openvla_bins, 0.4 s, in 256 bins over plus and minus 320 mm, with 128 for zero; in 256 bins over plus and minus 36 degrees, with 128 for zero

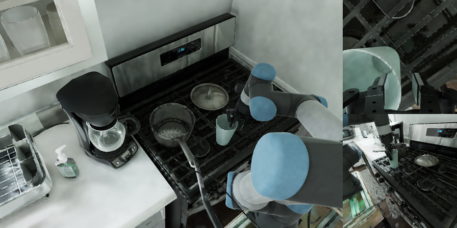R 269 46 1077, -13 64 75, 99 15 4, 30. Camera 991, 0 -66 -75

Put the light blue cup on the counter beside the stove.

128 129 129 128 128 128 90
